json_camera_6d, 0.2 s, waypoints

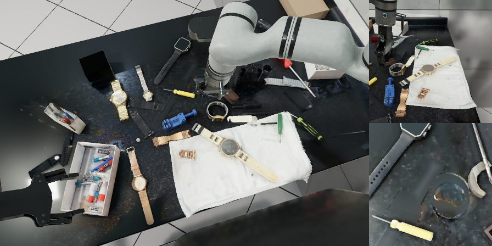R 70 -81 730, -2 18 98, 100 -8 4, 25. L -212 135 507, 78 -1 63, 29 89 -35, 62. Camera 703, 0 -36 -93
{"right": {"position": [0.070, -0.081, 0.730], "rotation": [-0.087, -0.980, 0.177, 0.996, -0.081, 0.040], "gripper": 0.025}, "left": {"position": [-0.212, 0.135, 0.507], "rotation": [0.553, -0.455, -0.697, 0.291, 0.890, -0.350], "gripper": 0.062}}

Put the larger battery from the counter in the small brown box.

{"right": {"position": [0.050, -0.072, 0.726], "rotation": [-0.106, -0.980, 0.171, 0.994, -0.099, 0.049], "gripper": 0.027}, "left": {"position": [-0.211, 0.136, 0.507], "rotation": [0.541, -0.453, -0.708, 0.292, 0.891, -0.347], "gripper": 0.062}}
